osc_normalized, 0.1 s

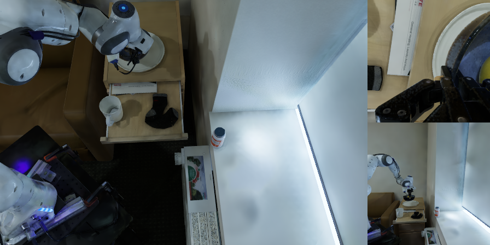R 652 158 139, 14 22 -96, 55 79 27, 10. Camera 193 -508 1052, 35 29 -89, 65 -76 1

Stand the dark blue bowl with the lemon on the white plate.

[0.031, 0.038, -0.077, 0.001, -0.003, 0.004, 1.00]
